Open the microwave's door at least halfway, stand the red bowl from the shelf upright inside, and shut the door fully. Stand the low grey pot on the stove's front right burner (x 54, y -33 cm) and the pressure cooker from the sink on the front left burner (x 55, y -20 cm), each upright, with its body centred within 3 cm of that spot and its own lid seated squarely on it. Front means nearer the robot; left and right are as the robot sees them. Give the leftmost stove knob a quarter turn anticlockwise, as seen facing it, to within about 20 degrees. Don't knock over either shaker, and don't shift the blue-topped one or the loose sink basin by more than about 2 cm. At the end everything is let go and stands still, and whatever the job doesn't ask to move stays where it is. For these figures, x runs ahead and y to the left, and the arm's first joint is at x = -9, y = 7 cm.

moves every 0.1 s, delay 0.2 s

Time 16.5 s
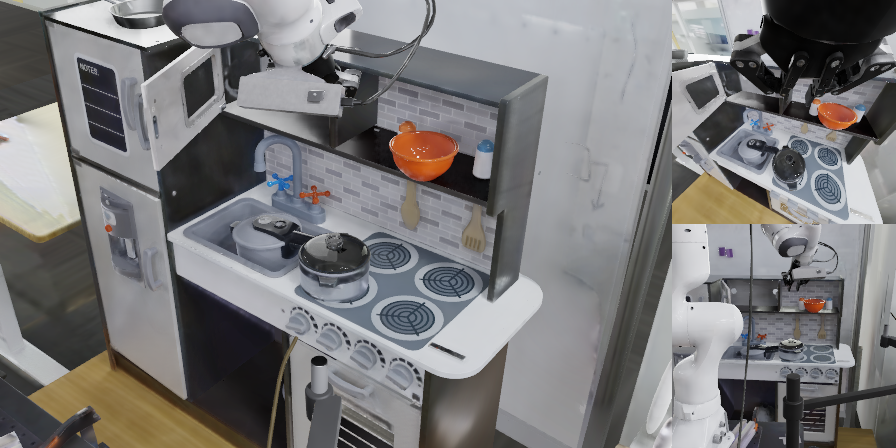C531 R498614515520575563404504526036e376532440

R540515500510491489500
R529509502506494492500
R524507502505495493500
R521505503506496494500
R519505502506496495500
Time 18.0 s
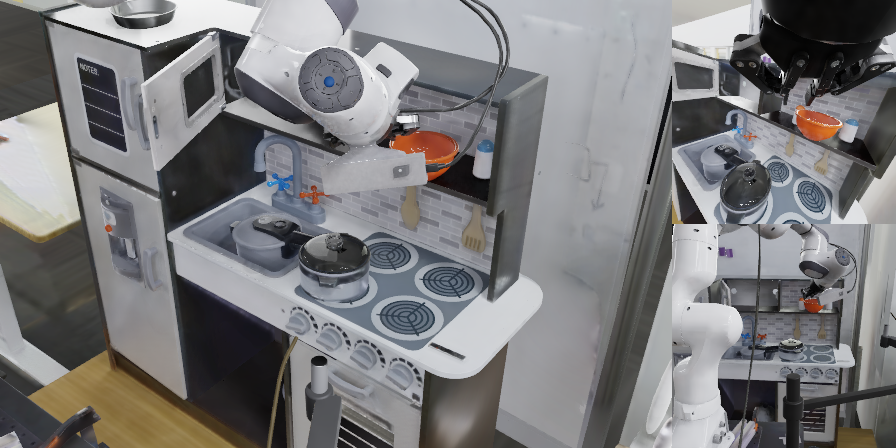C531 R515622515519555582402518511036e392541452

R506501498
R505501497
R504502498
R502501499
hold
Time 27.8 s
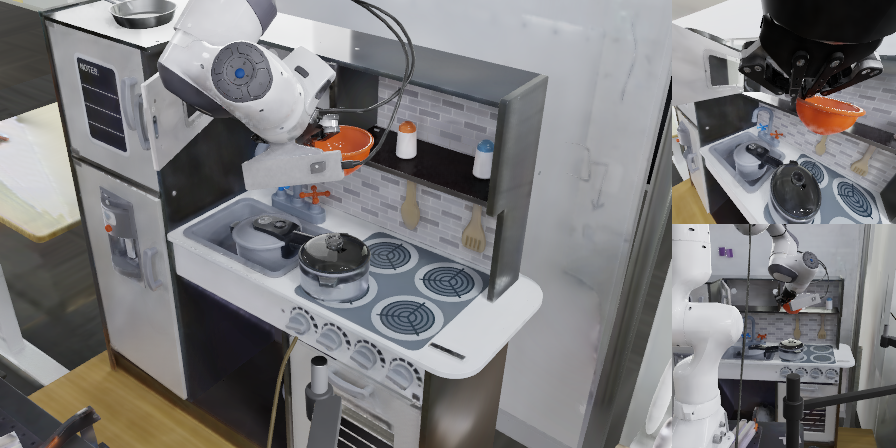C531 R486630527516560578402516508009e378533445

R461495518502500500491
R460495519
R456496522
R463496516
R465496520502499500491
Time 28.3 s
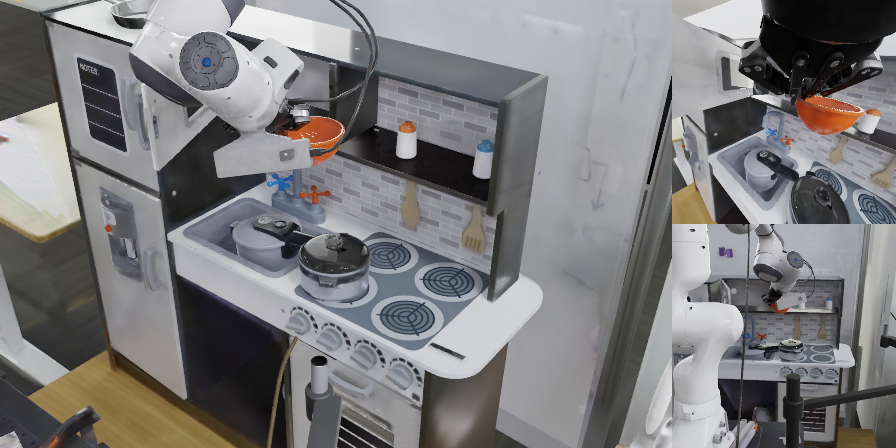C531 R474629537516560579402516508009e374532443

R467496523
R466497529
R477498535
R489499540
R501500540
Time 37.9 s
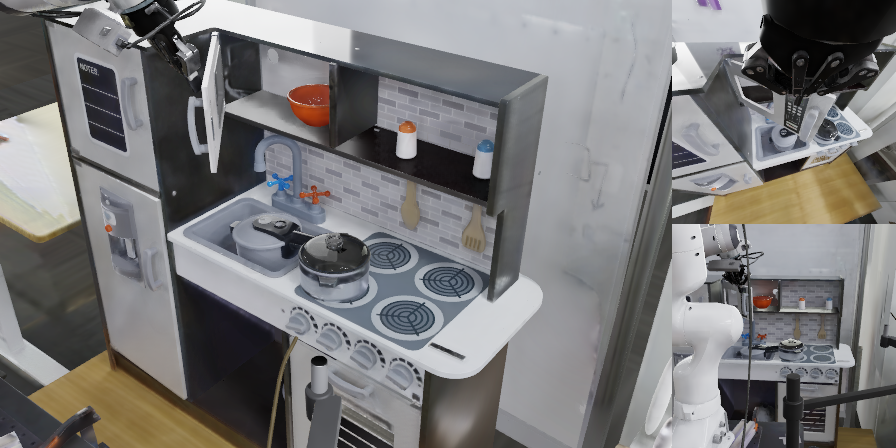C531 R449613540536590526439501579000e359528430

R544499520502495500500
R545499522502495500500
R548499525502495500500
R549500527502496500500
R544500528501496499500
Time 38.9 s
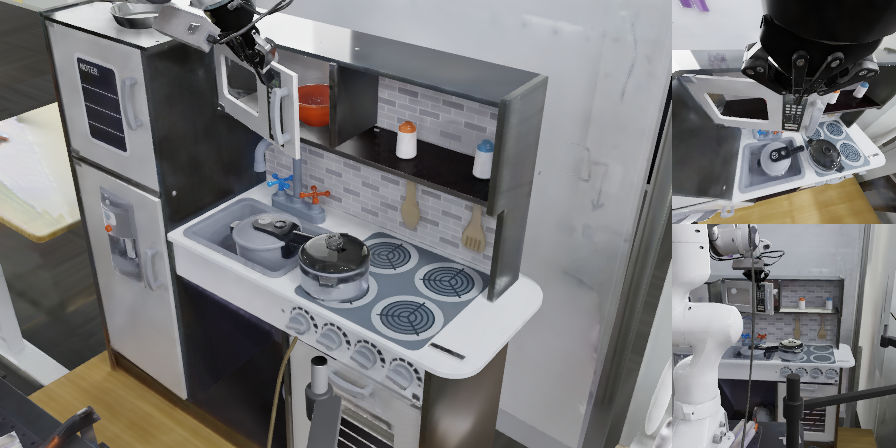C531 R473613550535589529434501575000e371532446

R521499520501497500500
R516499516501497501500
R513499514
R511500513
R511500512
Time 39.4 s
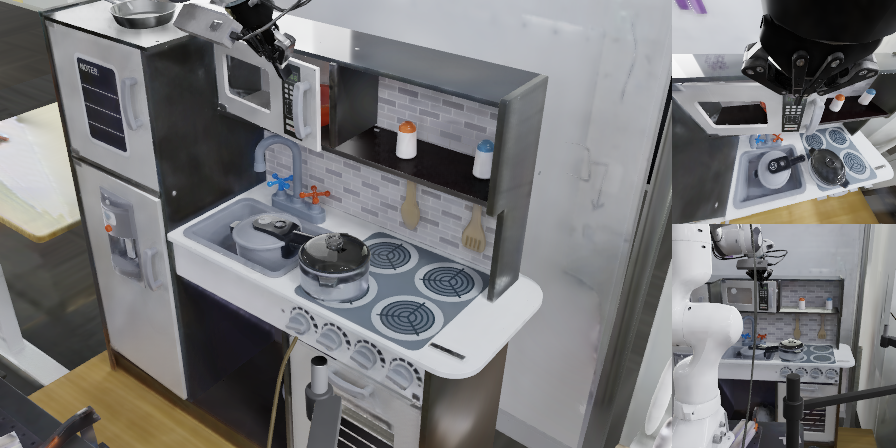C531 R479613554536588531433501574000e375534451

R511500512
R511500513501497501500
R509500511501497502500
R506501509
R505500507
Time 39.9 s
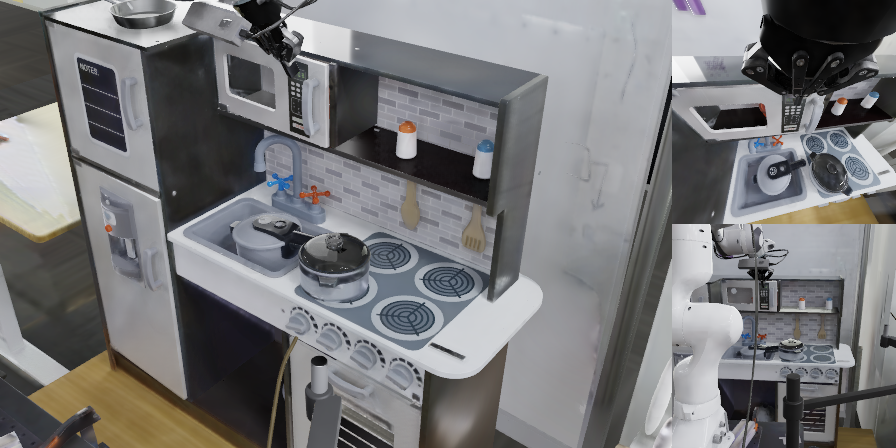C531 R482613557536588531433501574000e377535453

R503500506
R502500506
R502500506
R502500505
R501501504
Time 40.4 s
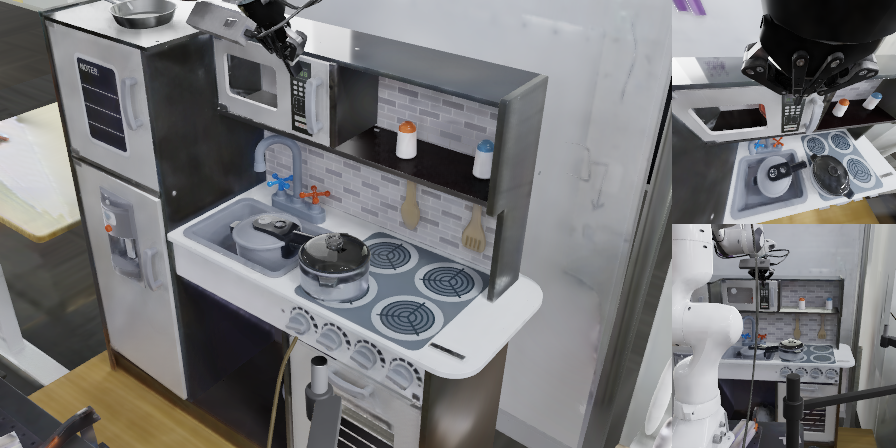C531 R483613558534588532432500573000e378536454

R501500503
R501500503
R501500503
R501500503
R495500494
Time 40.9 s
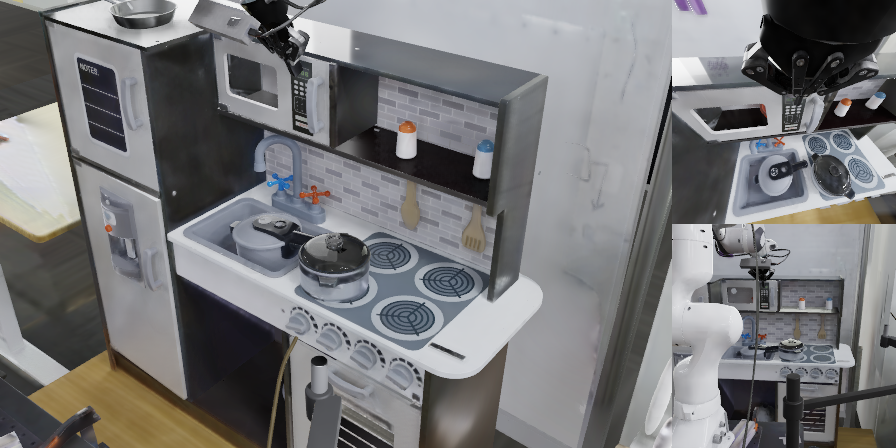C531 R483613558533589532431500573000e378536453

R489500484
R481501471
R474502459500499499500
R470501453
R472506448499496498540
R475512445498494498540
R478519443497492498540
R482516455498494498540
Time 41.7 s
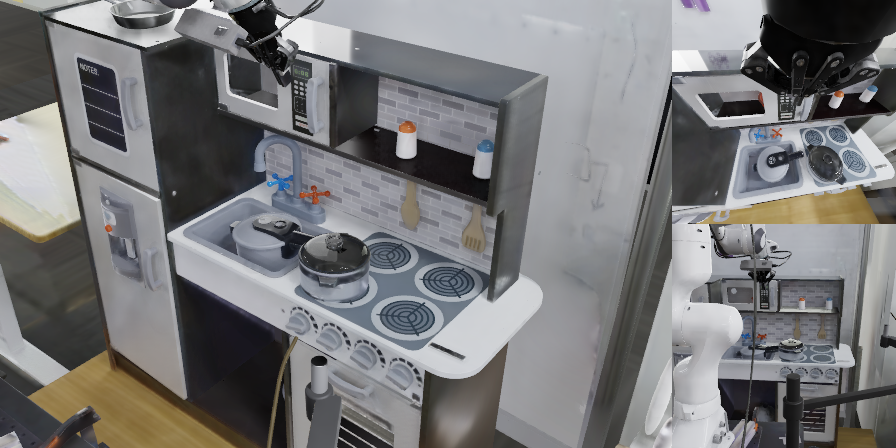C531 R477615547532589532429501570012e374533447

R487520458498492498540
R492524460497489498532
R496530458496487498523
R496523465497490498514
R497524466497490498506
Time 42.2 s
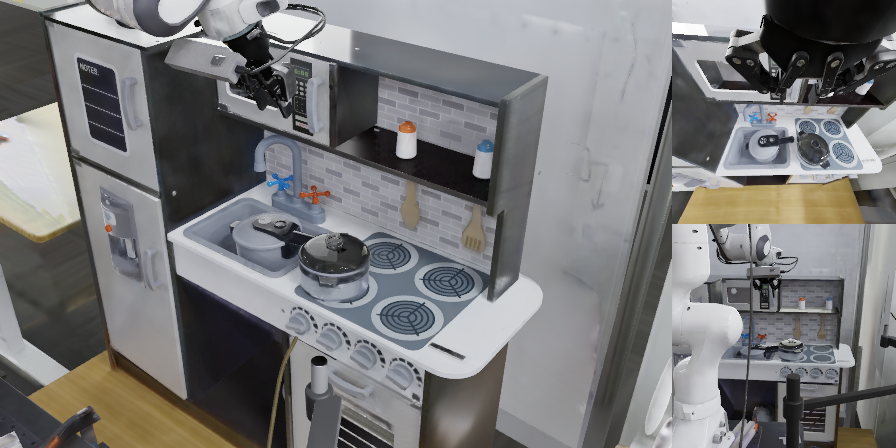C531 R476624533529591530421505561056e371531441

R498526466497488498500
R499530462496486498500
R499524469497490498500
R501526468496490497500
R501529468496488497500
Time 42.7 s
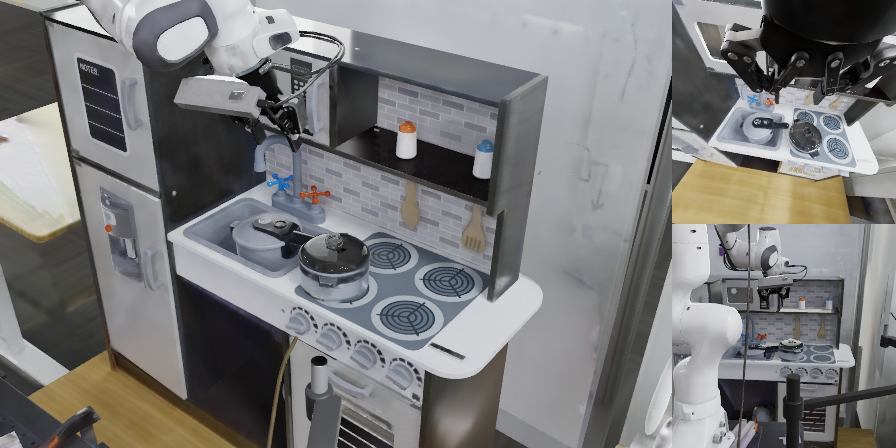C531 R478633522525592529413509548062e372531441

R502533465495486497500
R502527470497490498500
R503528470496490498500
R504529469496489498500
R505533466495487497500
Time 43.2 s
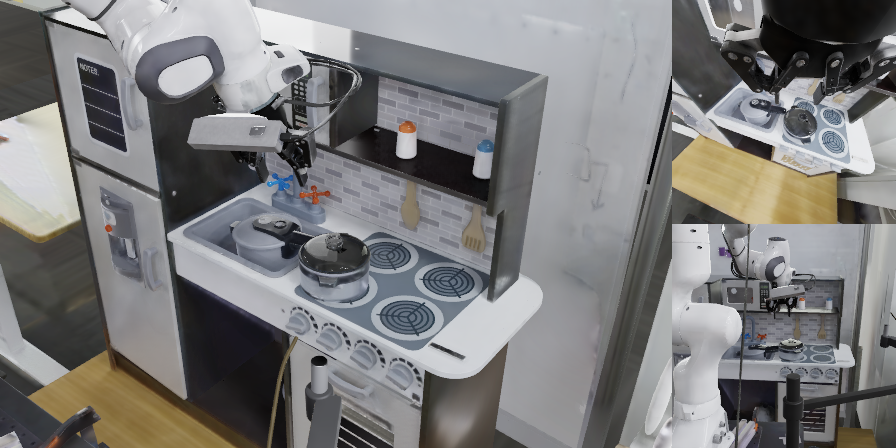C531 R480643512522594528406512533062e375532442

R503526472496490497500
R507529475497492497500
R511532479497492497500
R514535480497492498500
R513530484497494498500
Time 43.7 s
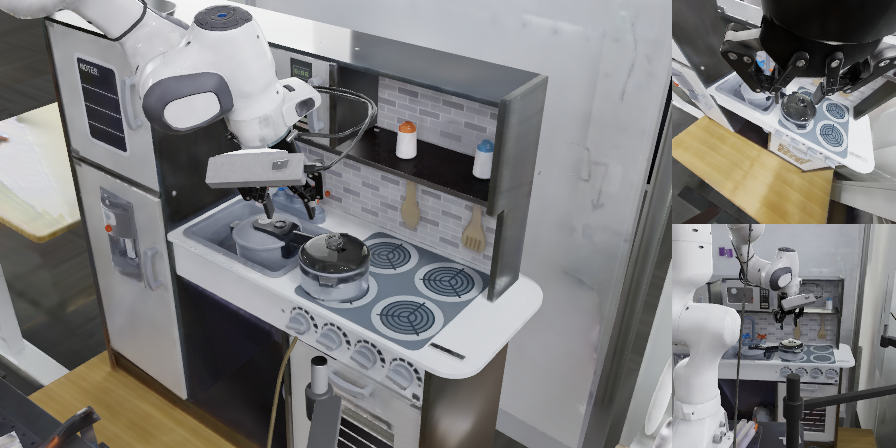C531 R483654504519595526403514519062e380534444

R515526491498496498500
R515521498499498498500
R515517501
R514514501499499498500
R512512500
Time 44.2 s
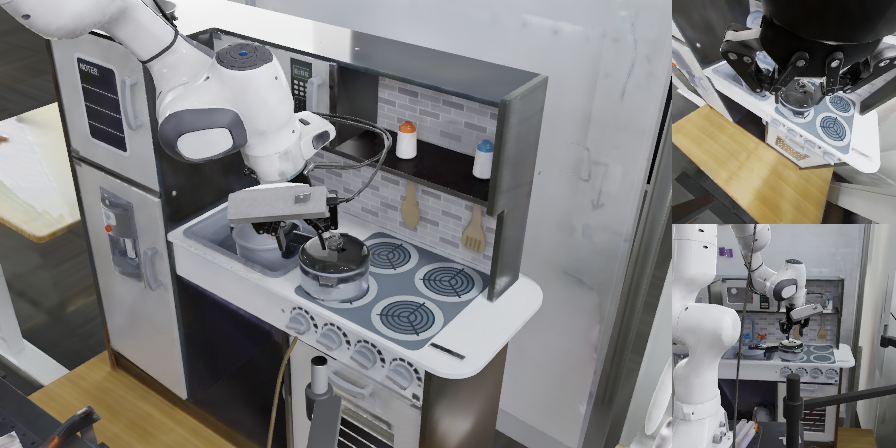C531 R488664501517595525402515513062e387537449

R510509499
R508508498
R508507498
R507506498
R507506498
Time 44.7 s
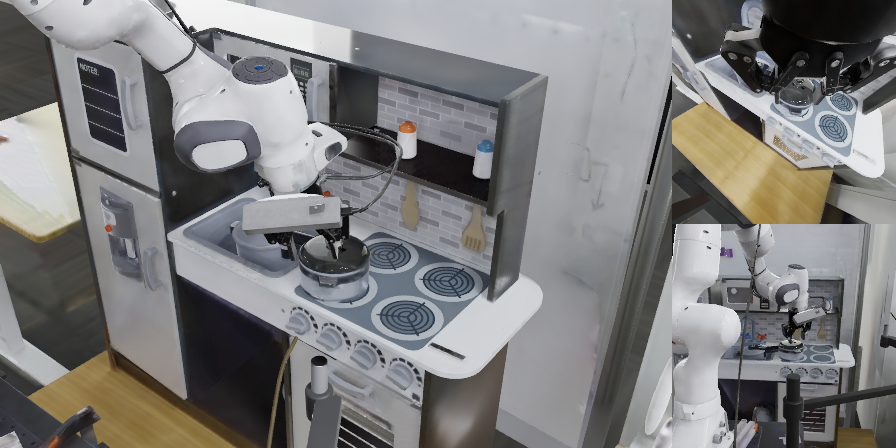C531 R492669501517595524402515512062e392541452

R505504497
R503502497
R502499497
R500498497
R500497496
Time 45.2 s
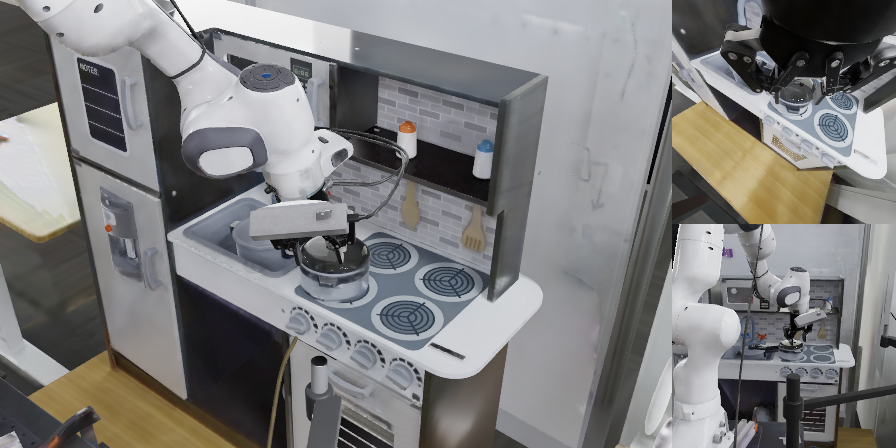C531 R493671502517595524402515512062e393542453

R499498496
R497499496
R496499497
R495499498
R496498499
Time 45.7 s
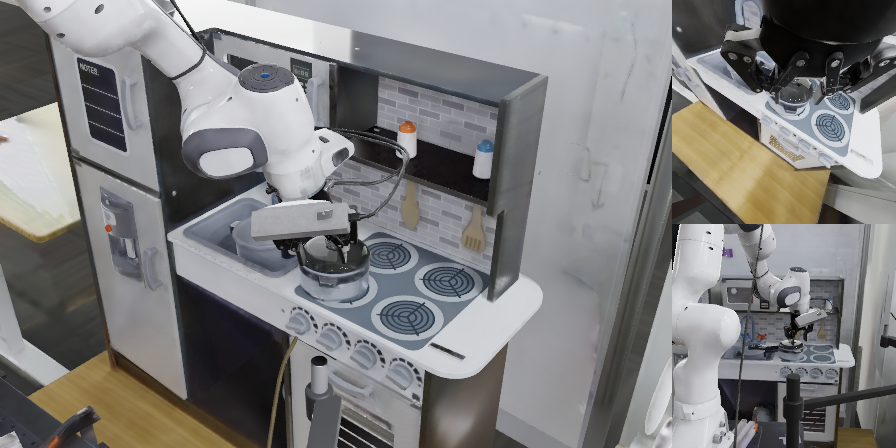C531 R494671501519595524402517512062e393542453

R497497499
R498497500
R498497500
R499498500
hold
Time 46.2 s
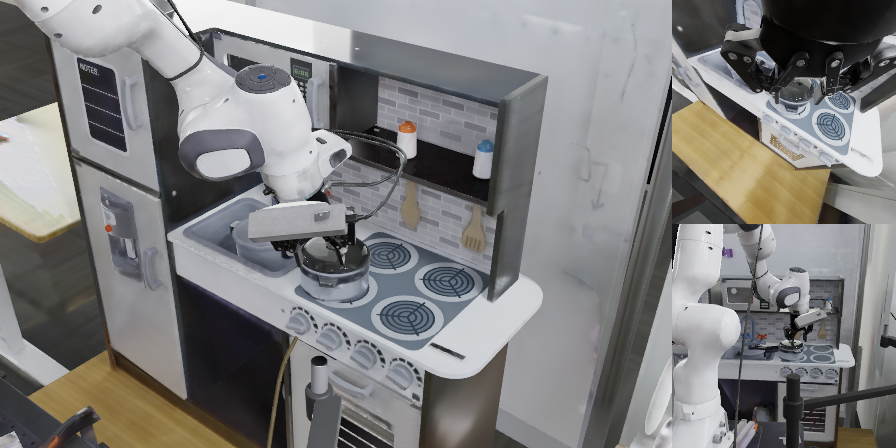C531 R493670501519595524402517512062e393542453

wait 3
R501511502500502501500
R502521503501504501500
R504529504501506501500
R507533504501506501500
R508528503500505501500
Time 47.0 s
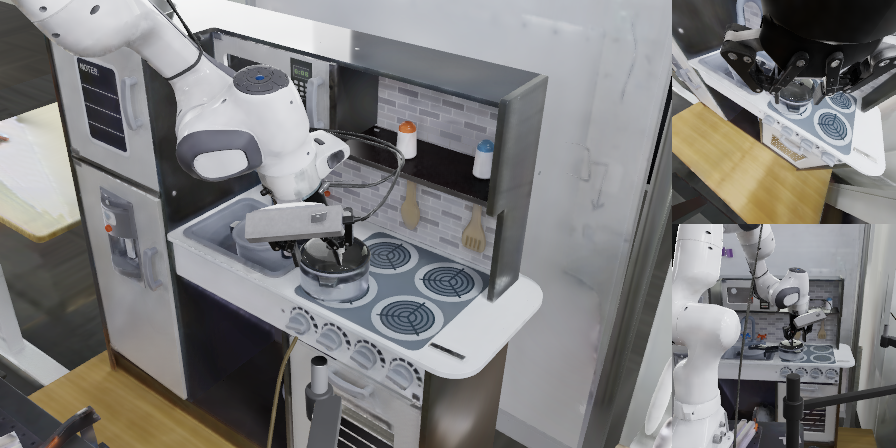C531 R492673501519595525402515515062e394542453

R511524504500504500500
R513519506
R513517507
R512514506
R512513506
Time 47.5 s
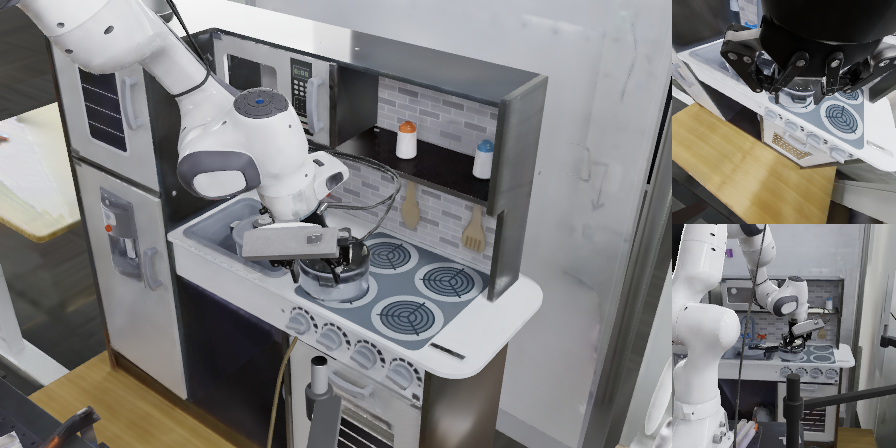C531 R492680502519595524403515518062e397546456

R512513505
R512514506
R512515506
R512514505
R511511504
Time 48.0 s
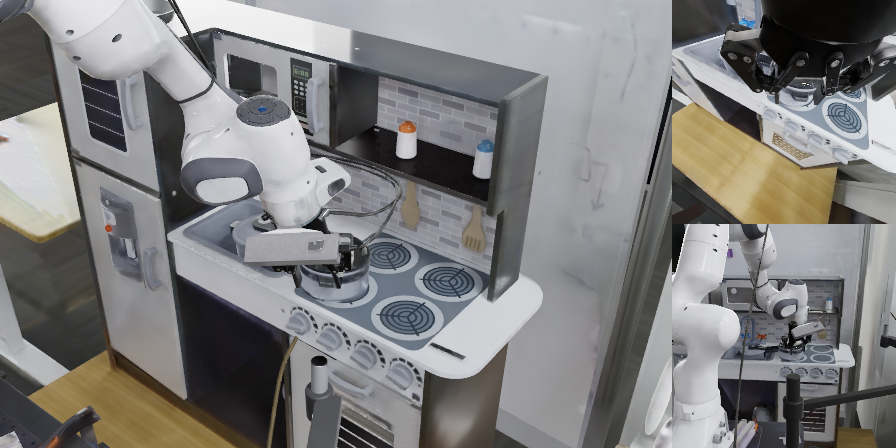C531 R493683503519595524403514519062e399547457

R511508504
R510506503
R509505503
R509506503
R508506502
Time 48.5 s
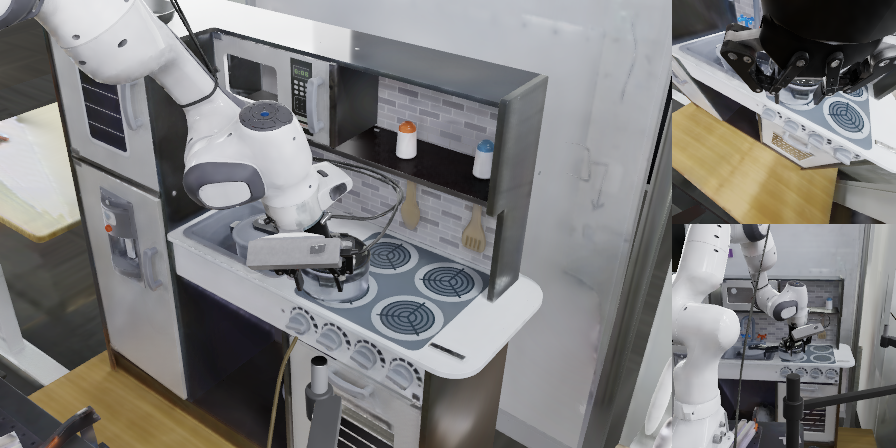C531 R494685503519595524403515519062e401549458

R506505502
R503503501
hold
hold
R499498500
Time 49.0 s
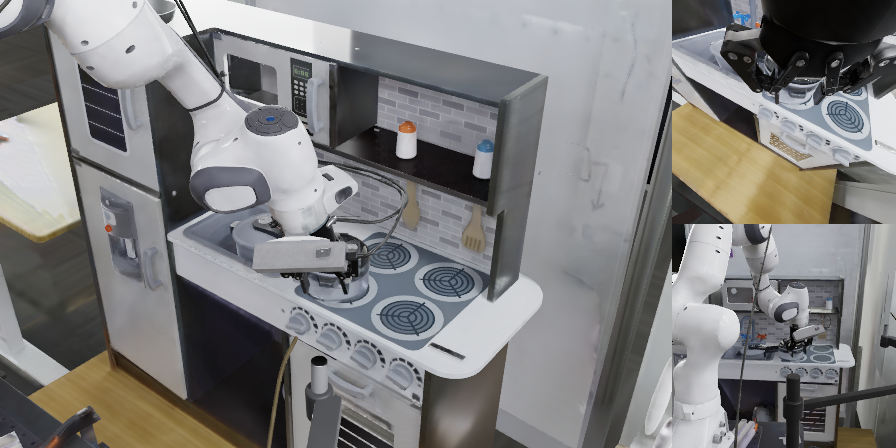C531 R496686504519595524403515519062e402550458

R499498500
R499498499
R498498499
R498498499
R498498499
R498498499
R498498499
R498498499
R498499499
R498499499
R498499499
R498500499
R498500499
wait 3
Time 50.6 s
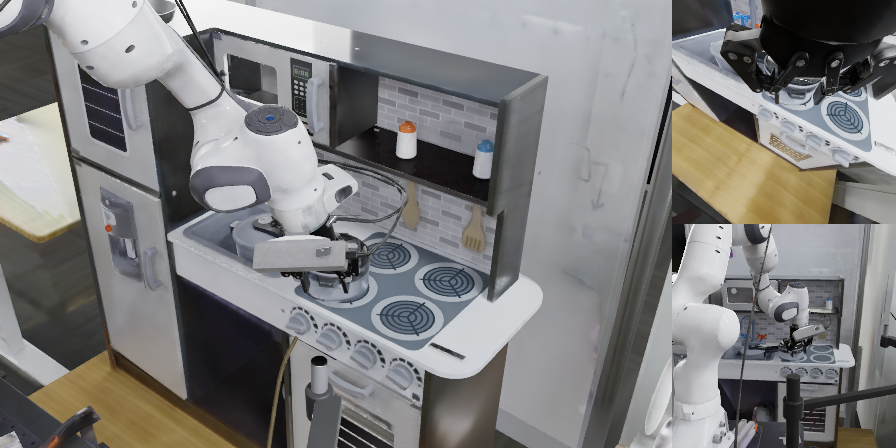C531 R495686504520595524403515519062e402550458

hold
hold
R500500500500500501460
R500500500500500501460
R500500500500500501460
R500500500500500501460
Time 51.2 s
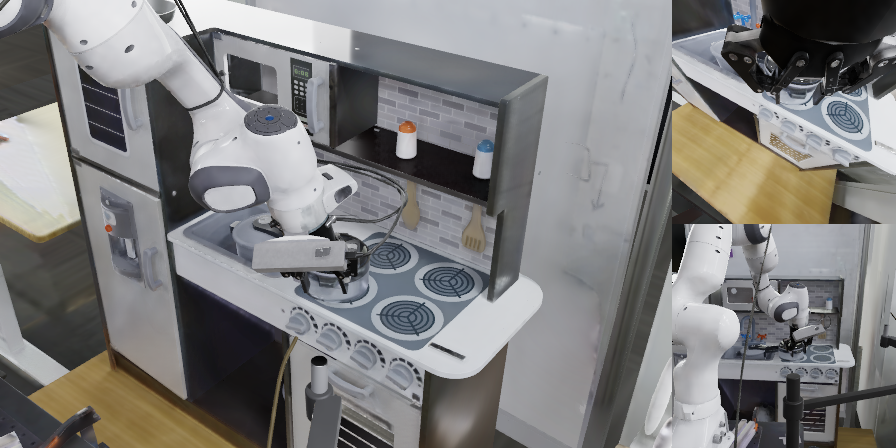C531 R495686504520595524403515519050e402550458

R500500500500500501460
R500500500500500501468
R500500500500500501469
R500500500500500500469
hold
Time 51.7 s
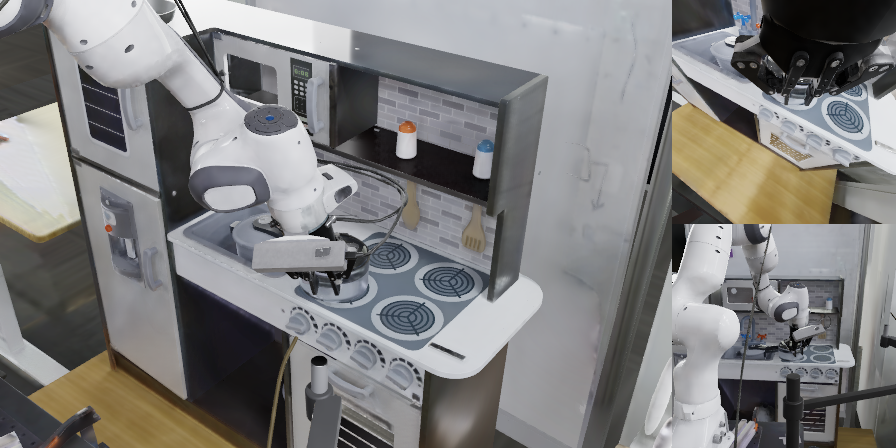C531 R495686504519595524403515519032e402550458

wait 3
R501495500
R500490499
R500484499
R499479498
R498482498
R497487499
R496493499
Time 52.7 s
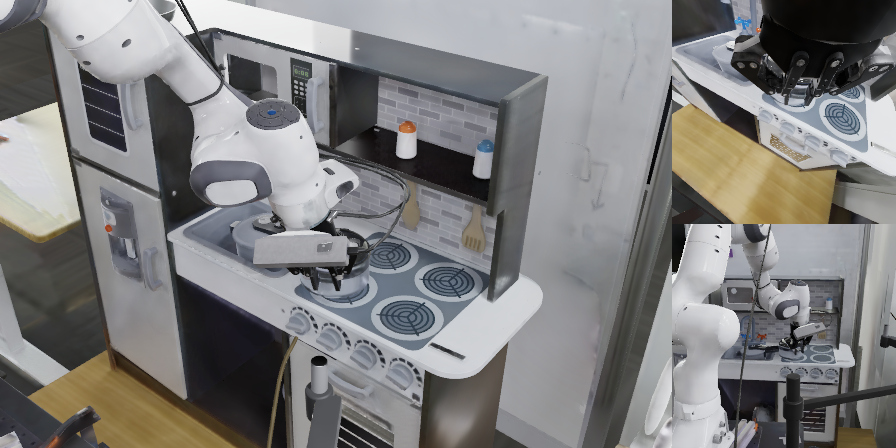C531 R496682503519595525403514519032e401549457

R496497499
R496499499
R497498499
R498498500
R499497500
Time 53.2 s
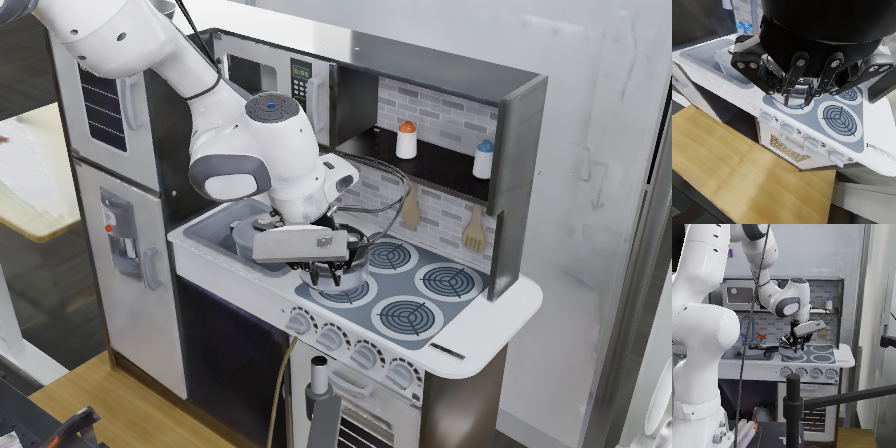C531 R495681503519595524403514519032e399548457

R500498500
hold
hold
hold
hold
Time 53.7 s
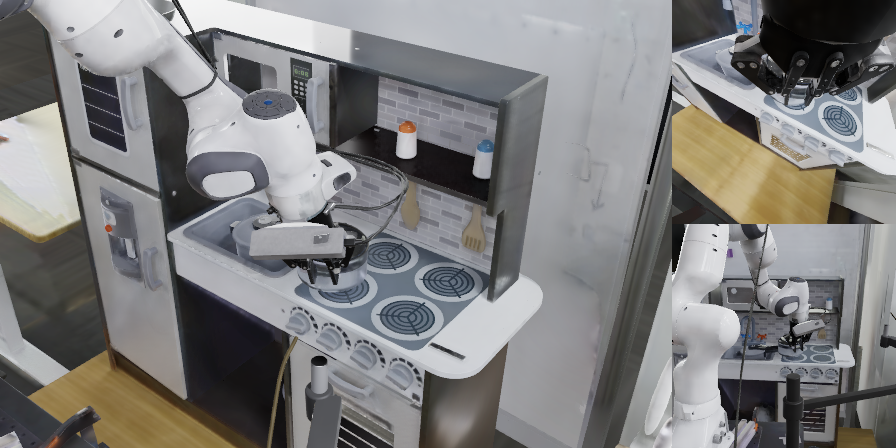C531 R495680503519595524403514519032e399547457

hold
R510501492500504500490
R519501485500509500490
R530501476500513500490
R538502472500516500490
R538504476500515500490
R540506476500515500490
R539508478500515501490
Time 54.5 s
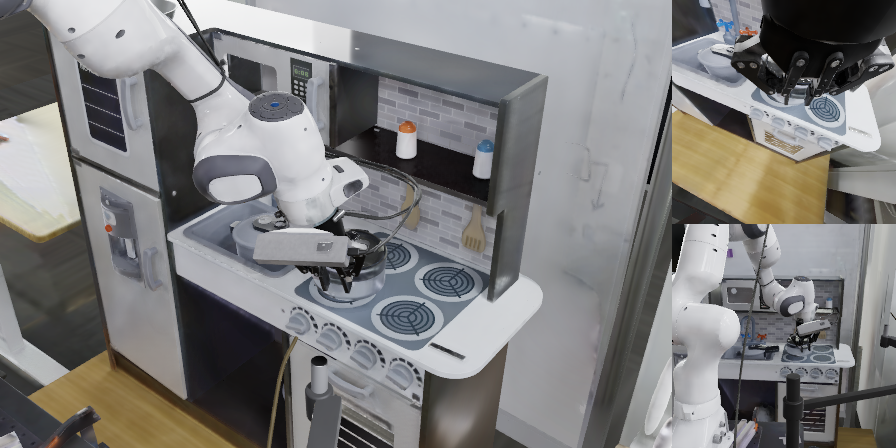C531 R503679493524595520408515536032e400548456

R537509480500514501490
R534510483500512501490
R530510486500510502490
R526511489500508502490
R521510493500506502490
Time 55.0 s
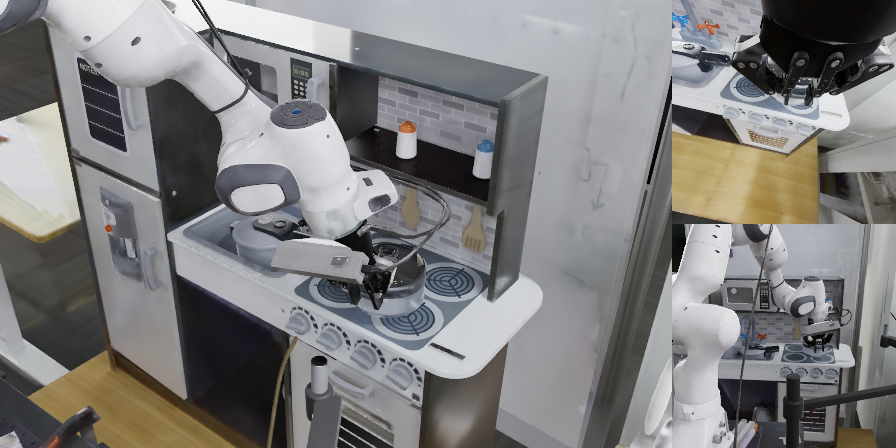C531 R513679485527595516415516550032e403551457

R517512496500504502490
R514514497500503502490
R512515498
R511513499
R510514500501501501490
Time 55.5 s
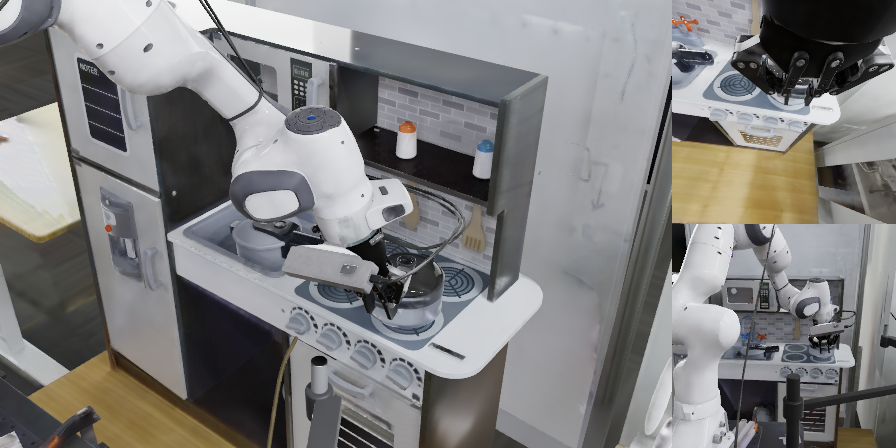C531 R517681482528595514418516556032e406553458

R509514501
R508516502
R508515503
R509512504
R509509505
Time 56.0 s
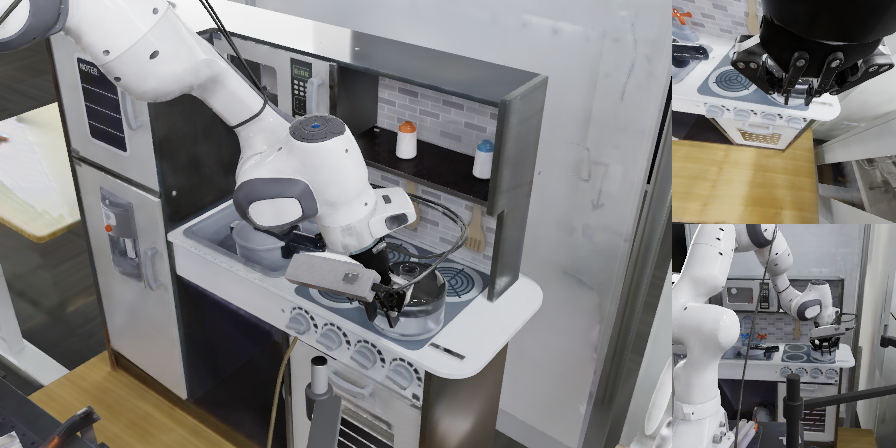C531 R517684480527595513419515556032e407555458

R509507505
R509507505
R508507505
R507507504
R506505502
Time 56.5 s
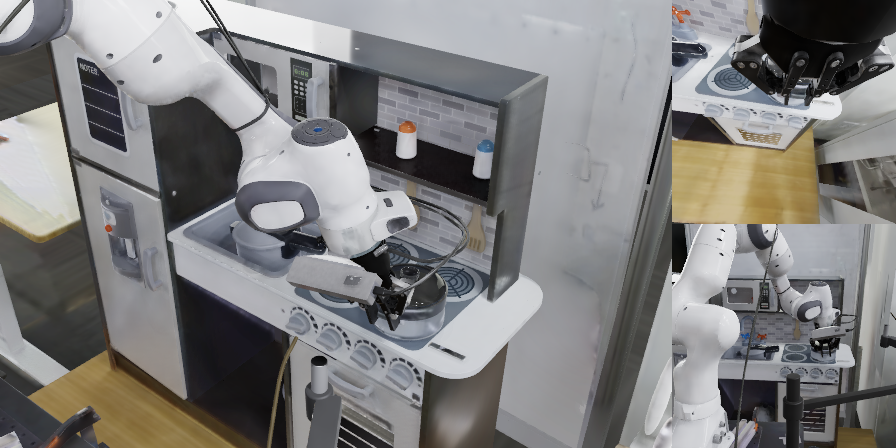C531 R518685481527595514419515556032e408556458

R504503501
hold
hold
R498500500
R498500500
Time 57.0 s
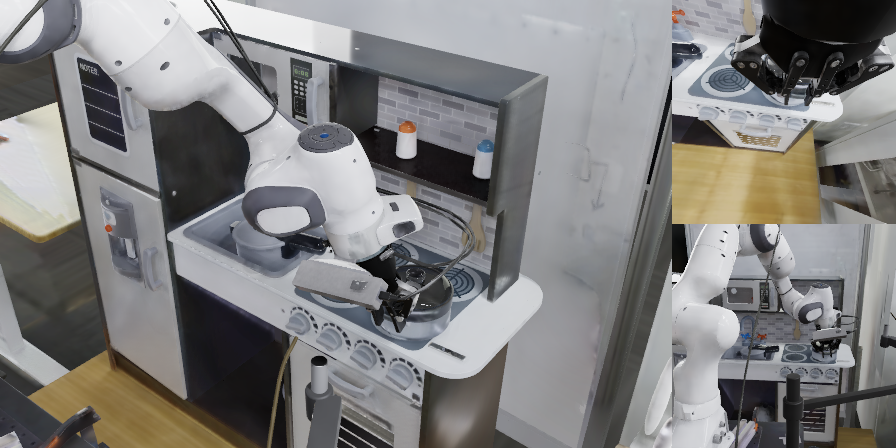C531 R520686482527595515419515557032e410558458

R498500500
R498500500
R498500500
R498500500
R498500500
R498500500
R498500500
R498500500
R498500500
R498500500
R498500500
R498500500
R498500500
R498500500500500500525
R498500500500500500525
R498500500500500500525
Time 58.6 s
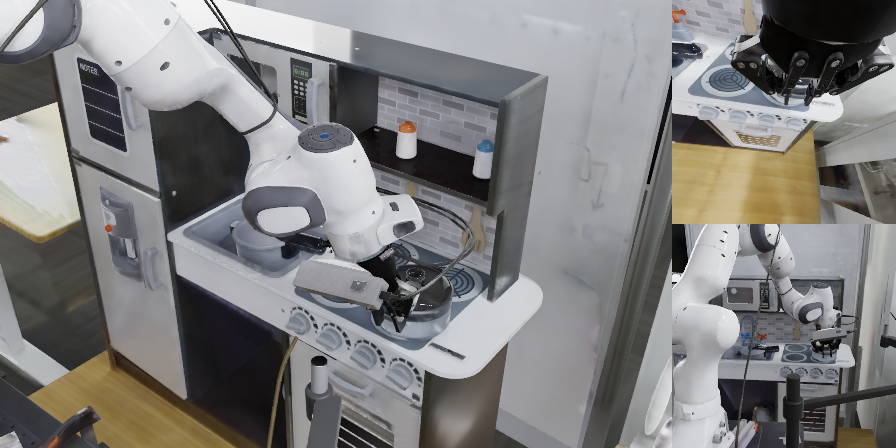C531 R520686482527595515419515556032e410558458

R499500500500500500517
R500498499500500500508
R501498499
R501498499
R501498499
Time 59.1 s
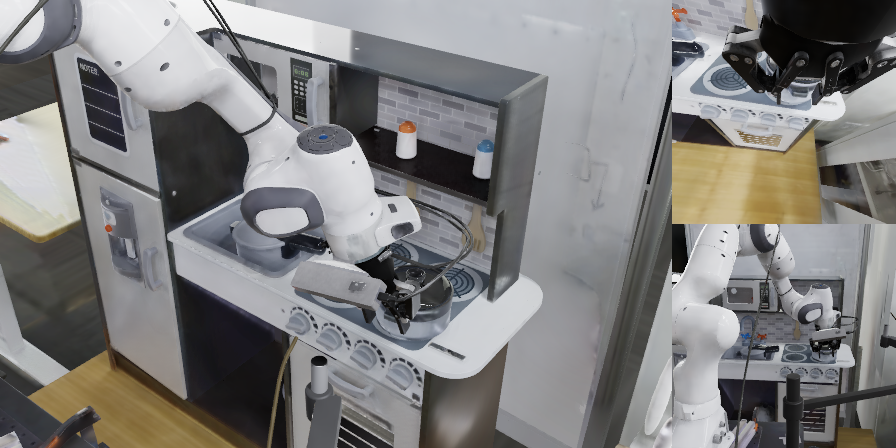C531 R519686482527595515419514556057e410558458

R501498499
R501498499
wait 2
R496490496
R492479494501501501500
R482480491507502507478
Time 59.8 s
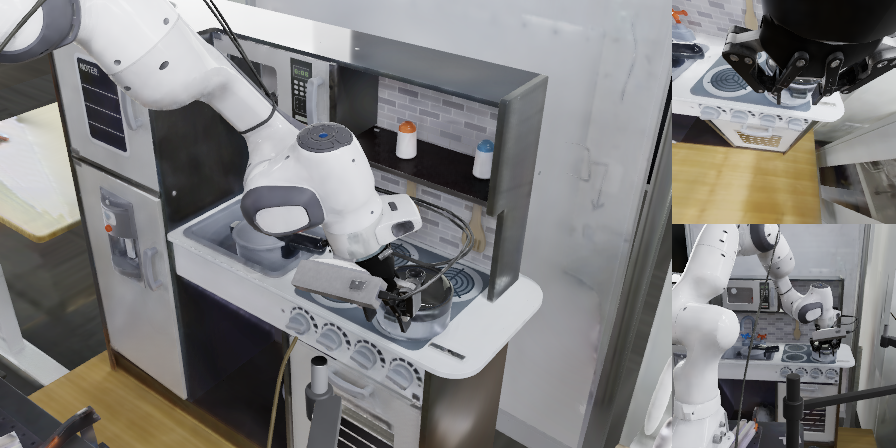C531 R520686482527595515419514556057e409556457

R472483489512503513478
R466493487517503517481
R466500486520503518490
R467507490521503519500
R469511496521503519500
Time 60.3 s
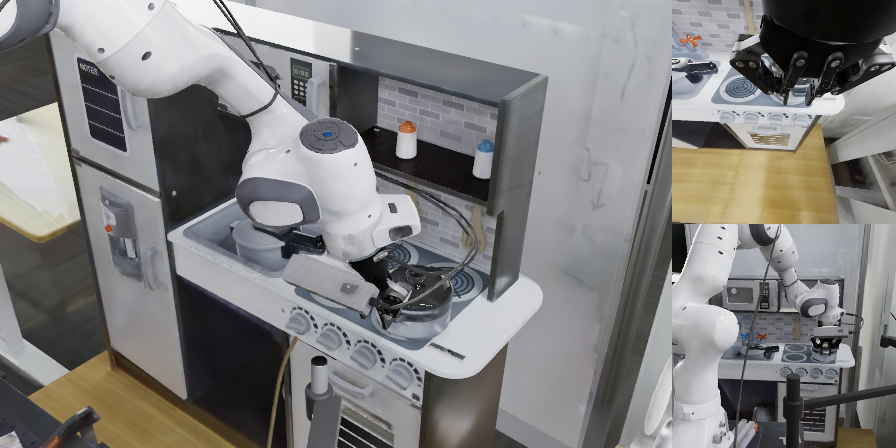C531 R511682477514595530421492561035e408552449

R471514505521503519500
R473516512521504518500
R476520518521504518500
R479524522521504519500
R483526524521504519500
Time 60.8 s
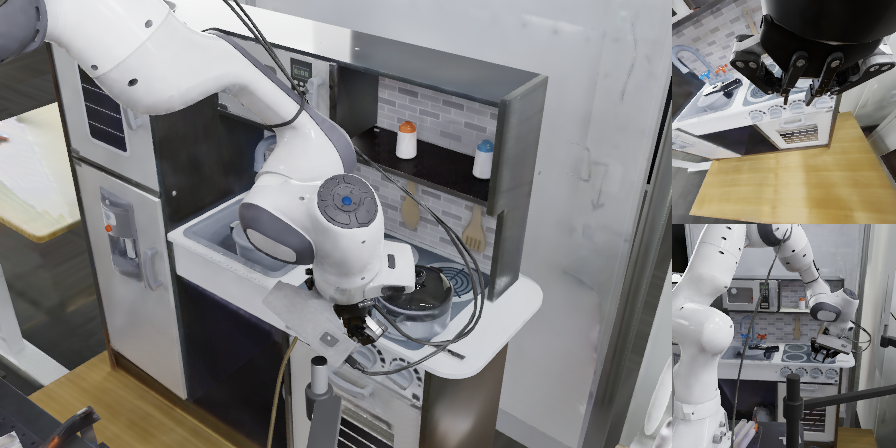C531 R500685477497586551429462559035e412553441

R486527525522504519500
R488527524522504519500
R488527524522504519500
R488526523522504519500
R488526523522505519500
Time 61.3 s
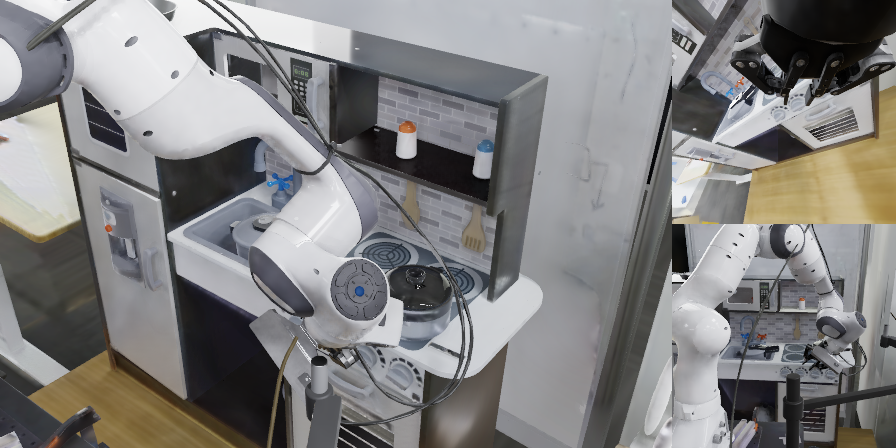C531 R489694485480565574447430548035e421563435

R488525523522505519500
R487525523522505519500
R487526524523505519500
R487526525523505519500
R492524528518504515500
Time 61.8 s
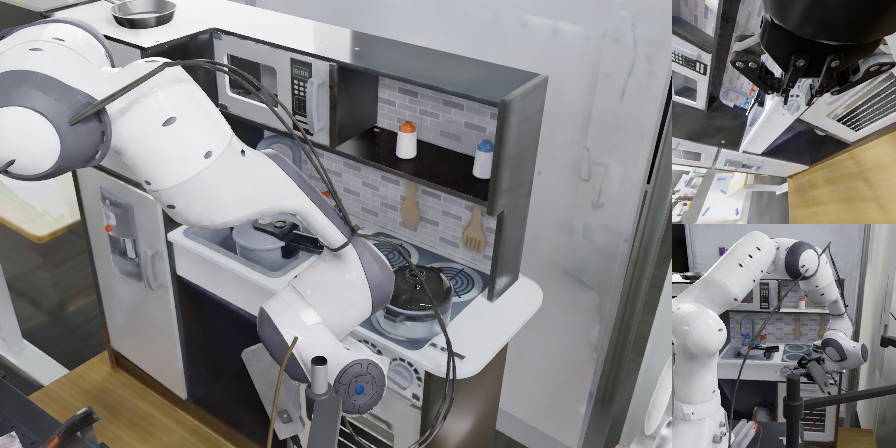C531 R481701492474541587466412531035e429575430

R497522529513503511500
R502515525509501507500
R505509524506500505500
R506506521504500504500
R506506518502500504500
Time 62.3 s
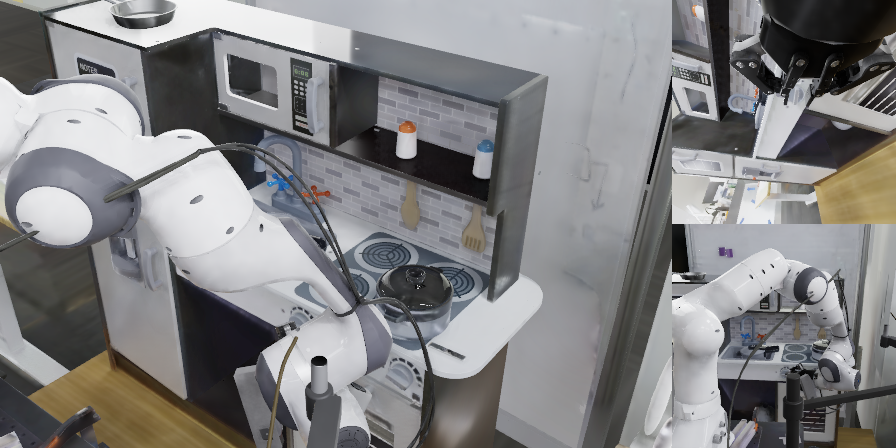C531 R478708502473524593477404518035e434588427

R504506515501500504500
R503507513500500504500
R503508512500500503500
R503509512500501503500
R503510512500501503500
